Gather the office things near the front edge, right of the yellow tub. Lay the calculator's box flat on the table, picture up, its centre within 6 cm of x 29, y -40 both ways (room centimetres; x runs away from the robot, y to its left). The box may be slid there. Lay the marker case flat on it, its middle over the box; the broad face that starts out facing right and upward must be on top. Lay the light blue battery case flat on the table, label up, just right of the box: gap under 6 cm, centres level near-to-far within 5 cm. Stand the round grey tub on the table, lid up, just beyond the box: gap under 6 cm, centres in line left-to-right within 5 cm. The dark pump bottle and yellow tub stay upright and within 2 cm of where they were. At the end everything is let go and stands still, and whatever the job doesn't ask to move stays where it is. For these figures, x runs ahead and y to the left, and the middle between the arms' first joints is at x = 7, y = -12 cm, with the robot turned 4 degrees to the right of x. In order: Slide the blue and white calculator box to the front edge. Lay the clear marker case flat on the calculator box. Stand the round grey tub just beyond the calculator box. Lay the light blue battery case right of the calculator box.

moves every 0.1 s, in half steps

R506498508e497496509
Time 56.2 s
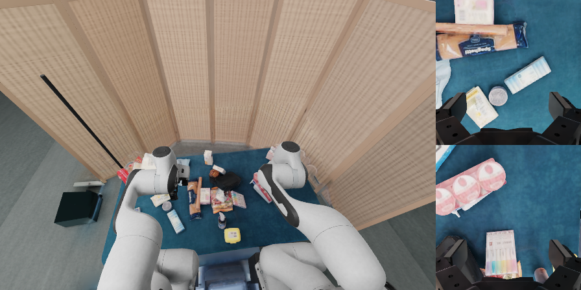C551 R569713355500600501504501400085e575628237 L445714346500600497505497400085e450629229

R520490535500498500500e491486533
R541482570500494500500e483472572
R566480602498492499500e480462610
R587484620498490499500e486466635
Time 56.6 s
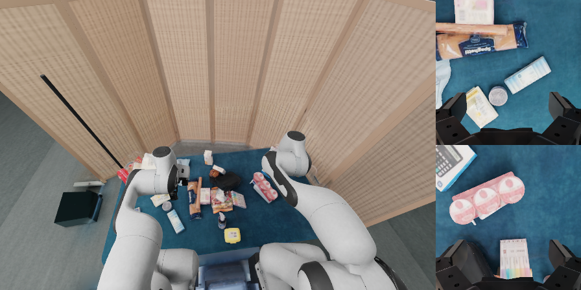C551 R579710370500600501509501400085e573624251 L445714346500600497505497400085e450629229

R607494629498490499500e499476648
R622506630498488499500e514488653
R629520620498488499500e528502650
R628528605498490499500e538514632
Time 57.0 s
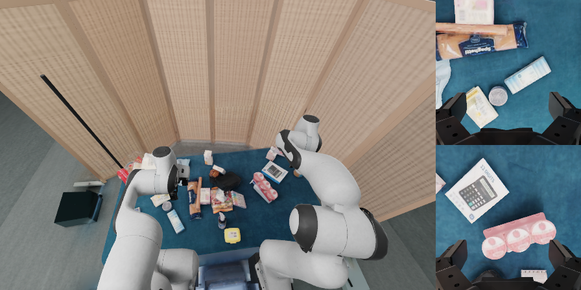C551 R605712395500600500516500401085e576622280 L445714346500600497505497400085e450629229

R618532580497492501500e540522608
R594530557500492500500e535522580
R554520532e523516544
R515504512e510506514
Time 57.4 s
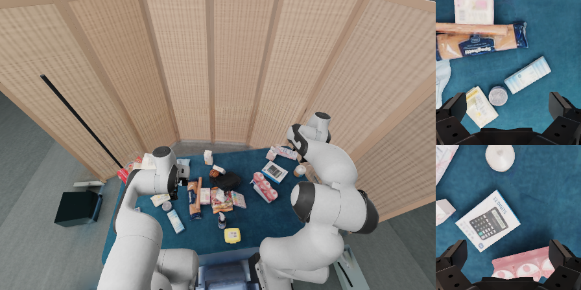C551 R622718405500600500520500402085e582625295 L445714346500600497505497400085e450629229

R495496502
R496498501
hold
hold
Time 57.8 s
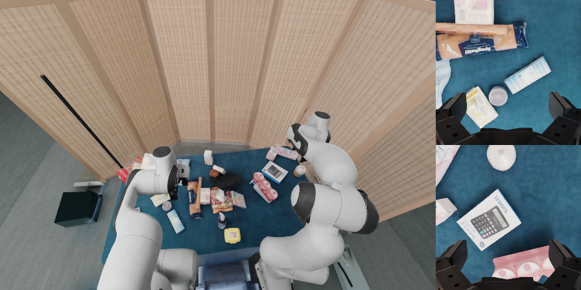C551 R622717406500600500520500402085e582625295 L445714346500600497505497400085e450629229

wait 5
R499500502e501502503
R497504503499494502500e502502505
R495508507499486502500e501504509
R493510513500480500500e502504513
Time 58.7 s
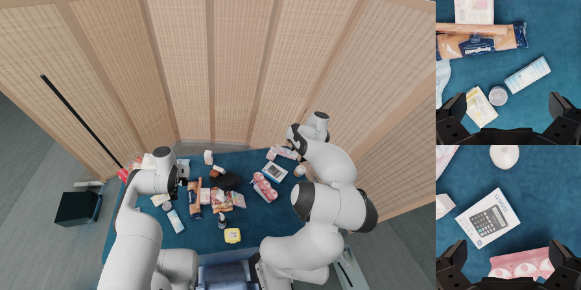C551 R621718406500600500528500404085e582626296 L445714346500600497505497400085e450629229

R490512518500474500500e501506515
R486516521500470500500e502506518
R486520521500466500500e503508520
R485524524500460500500e503508520
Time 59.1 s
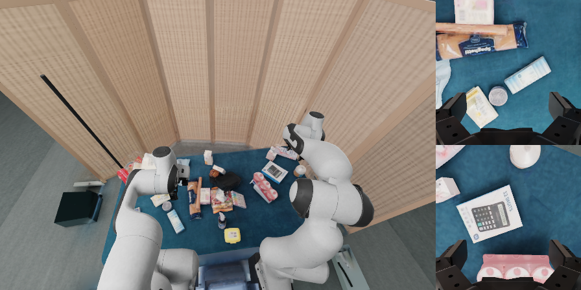C551 R618721410500600499547499412085e583627299 L445714346500600497505497400085e450629229

R481524525502456501500e501510522
R479526529502452501500e500510525
R477528528502450501500e500512525
R475530529500448500500e500514530
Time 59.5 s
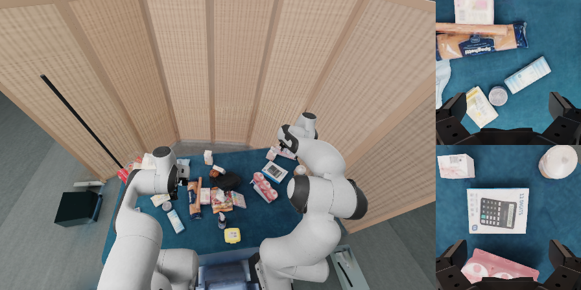C551 R613728416500600500579499438085e583630305 L445714346500600497505497400085e450629229

R476532532500446500500e500514530
R474534531500444500500e500516530
R472534530502444501500e498516529
R473534529502444501500e497516527
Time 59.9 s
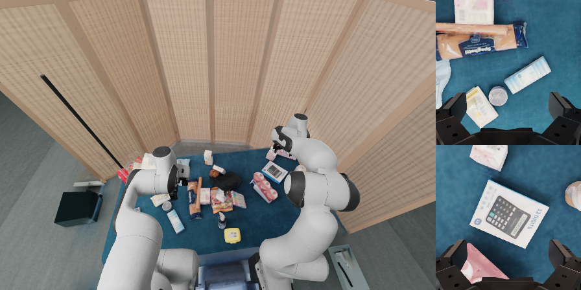C551 R607735422501600500597499477085e582633311 L445714346500600497505497400085e450629229

R471534528500444500500e494516528
R470534525500444500500e494518528
R472534526502444501500e494518528
R473534522502446501500e494516523
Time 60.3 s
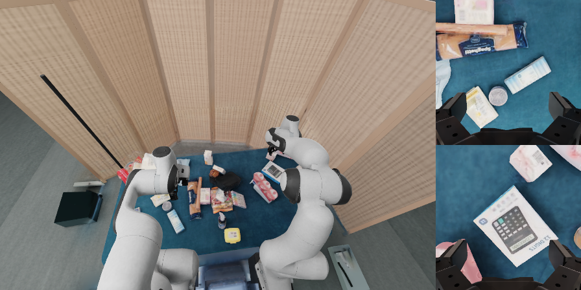C551 R600743427501600500598499520085e581636317 L445714346500600497505497400085e450629229

R473532522500450500500e495518526
R473532522500452500500e493518525
R474528520500456500500e495516521
R478526515502460501500e493514519
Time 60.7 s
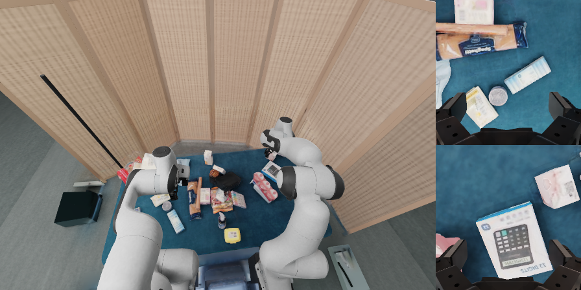C551 R594749431501600500585500553085e580640322 L445714346500600497505497400085e450629229

R480524514502462501500e494512517
R481522512500468500500e495512515
R483520511499474502500e495512513
R488514511500478500500e496508511
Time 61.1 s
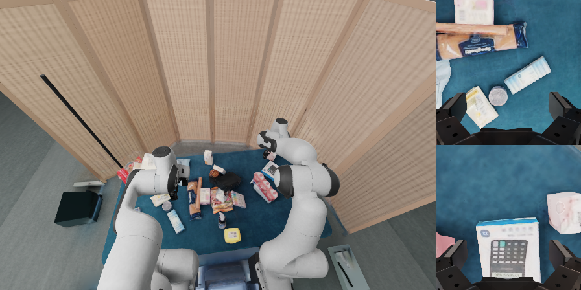C551 R590754433500600500570500571085e579642325 L445714346500600497505497400085e450629229

R492508506502484501500e496504505
R495504502502492501500e497502501
Re498500499
hold
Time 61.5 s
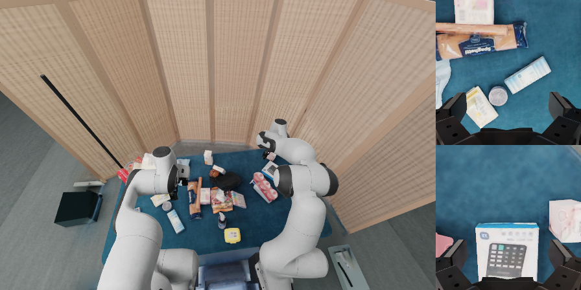C551 R589755434500600500566500575085e579643325 L445714346500600497505497400085e450629229

hold
hold
hold
hold
hold
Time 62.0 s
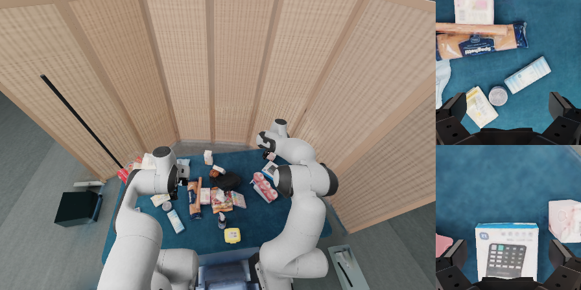C551 R589755434500600500566500575085e579643326 L445714346500600497505497400085e450629229

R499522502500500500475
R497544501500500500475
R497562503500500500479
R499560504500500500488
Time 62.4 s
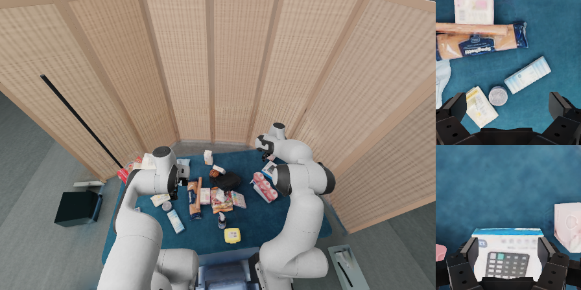C551 R589764434500600500566500575061e579646329 L445714346500600497505497400085e450629229

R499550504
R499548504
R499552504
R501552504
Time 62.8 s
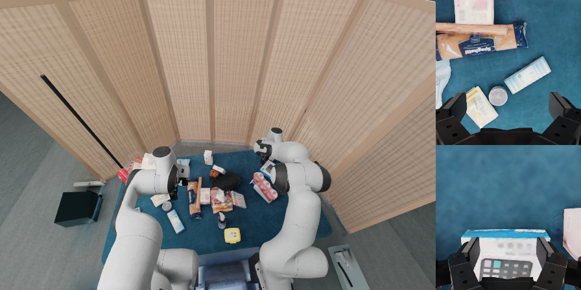C551 R589775434500600500566500575060e579651333 L445714346500600497505497400085e450629229

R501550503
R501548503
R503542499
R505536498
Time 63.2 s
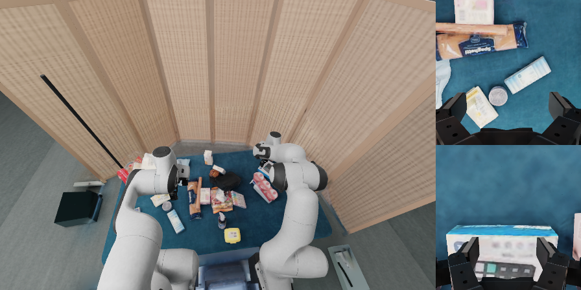C551 R589782434500600500566500575060e580654336 L445714346500600497505497400085e450629229

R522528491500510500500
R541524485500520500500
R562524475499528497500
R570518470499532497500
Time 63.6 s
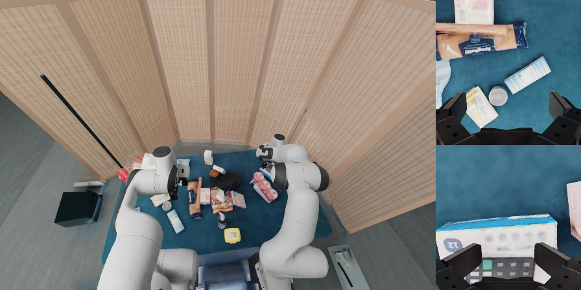C551 R598785430500600500578500563060e581655335 L445714346500600497505497400085e450629229

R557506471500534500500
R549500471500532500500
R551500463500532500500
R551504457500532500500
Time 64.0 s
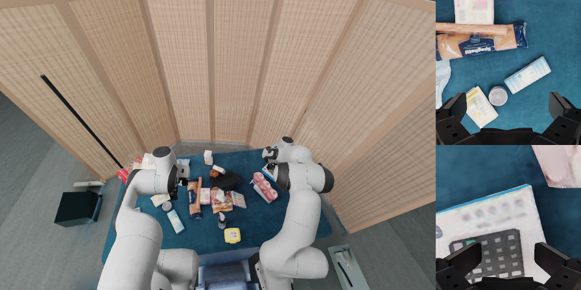C551 R608785424500600501591500542060e583652333 L445714346500600497505497400085e450629229

R545506450500532500500
R540506448498532499500
R534504446498530499500
R533504444498530499500
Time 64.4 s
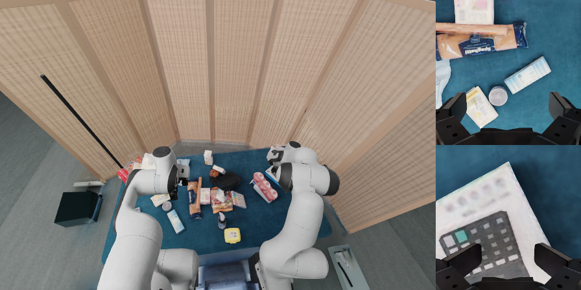C551 R617785414500600500598500519060e585648330 L445714346500600497505497400085e450629229

R531504441500530500500
R528504440500530500500
R523504436500530500500
R519504435500530500500
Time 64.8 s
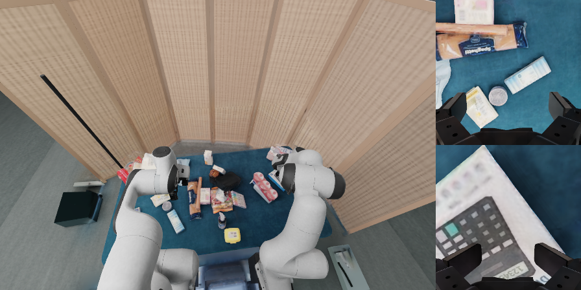C551 R623785403500600500600500496060e585644325 L445714346500600497505497400085e450629229

R514504435500530500500
R513504434498528499500
R508504435498528499500
R504504434499530502500
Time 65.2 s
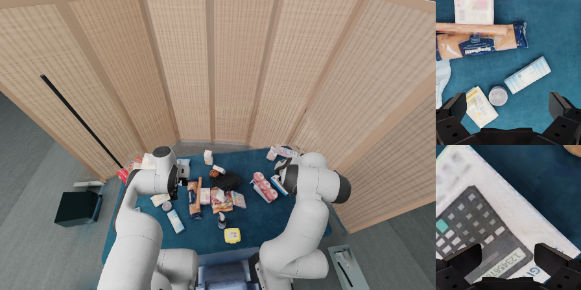C551 R626785390501600500597500474060e585640321 L445714346500600497505497400085e450629229

R500504434500530500500
R499502432498530499500
R492502433498530499500
R487502434499530502500
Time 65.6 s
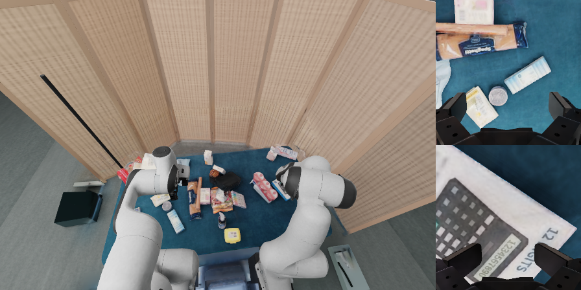C551 R626785377500600500588500453060e584636315 L445714346500600497505497400085e450629229

R485504435500530500500
R484504433500528500500
R478504435498528499500
R478502435498528499500
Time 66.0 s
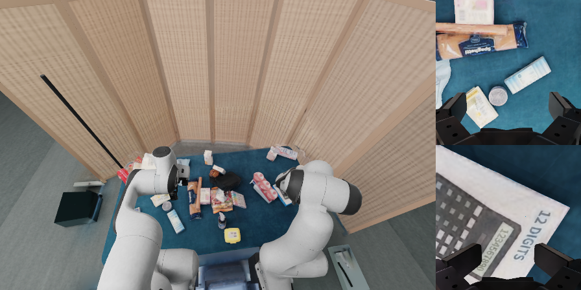C551 R623785364500600500576500434060e583632309 L445714346500600497505497400085e450629229

R475502440500526500500
R471502439500524500500
R467504437499524502500
R465502443498522499500
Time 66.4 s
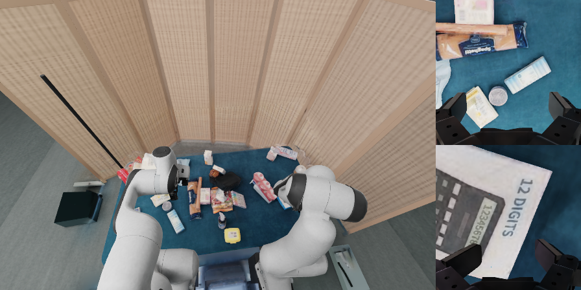C551 R617785352500600500562500421060e581629303 L445714346500600497505497400085e450629229

R460500450500520500500
R456500450500518500500
R453500452500514500500
R452500455498512499500
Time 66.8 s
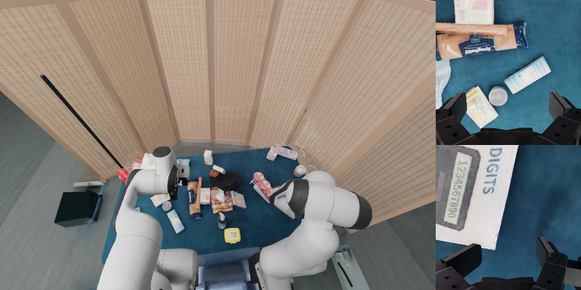C551 R609785342500600500552500414060e580626297 L445714346500600497505497400085e450629229

R454500462492508504500
R458500468488506504500
R471498479488506504500
R474498482490504505500
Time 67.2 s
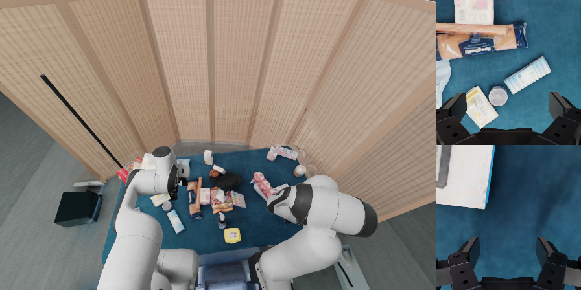C551 R601786335498600492548494412060e580625293 L445714346500600497505497400085e450629229

R486498491495502502500
R496498499
R506488506
R510480508504500499500
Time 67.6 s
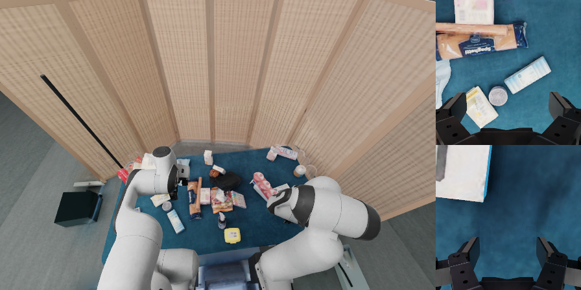C551 R601784335497600492547494412060e581624289 L445714346500600497505497400085e450629229

R509458505
R504448499
R501438496
R503438499
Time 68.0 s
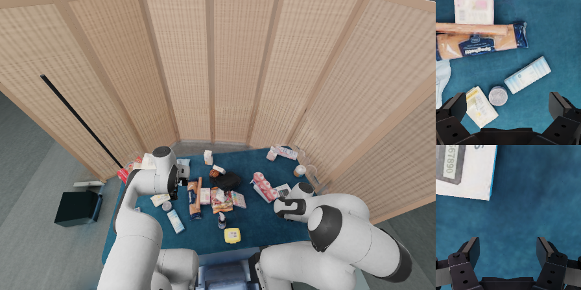C551 R601774336496600494547496412060e585622270 L445714346500600497505497400085e450629229

R501438498
R501438498
R503436499
R503438499
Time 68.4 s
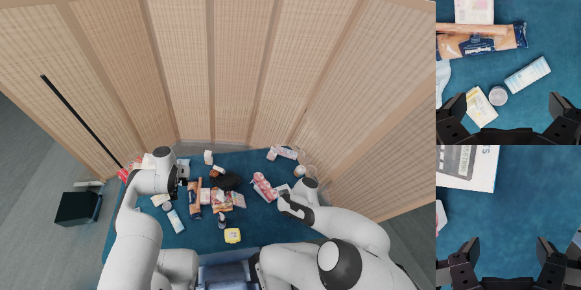C551 R601761336496600494547496412060e585624251 L445714346500600497505497400085e450629229

R504462499
R503488497
R503504499
R502502501
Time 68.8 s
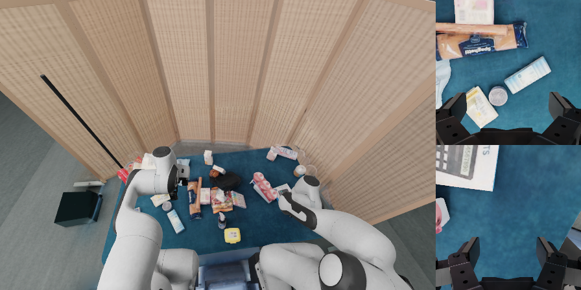C551 R601758336497600493547496412060e584625246 L445714346500600497505497400085e450629229

hold
hold
hold
hold
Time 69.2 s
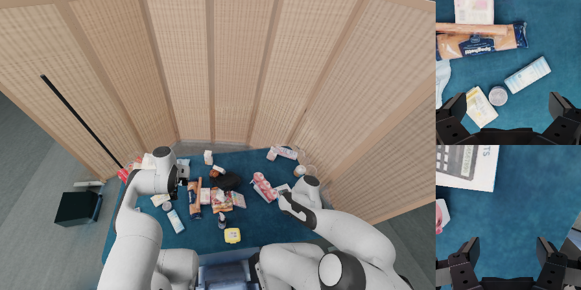C551 R601758336497600493547495412060e584625247 L445714346500600497505497400085e450629229

hold
hold
R515504524501496498517
R530508547503490499517
R539512565502488501514
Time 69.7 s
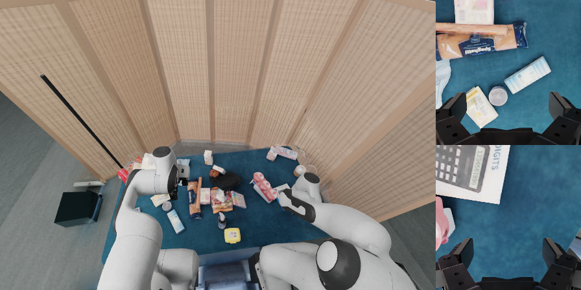C551 R604758340498600494550496414072e585624252 L445714346500600497505497400085e450629229

R537512564502488501505
R535510563502488501500
R534512561502488501500
R534516561502488501500
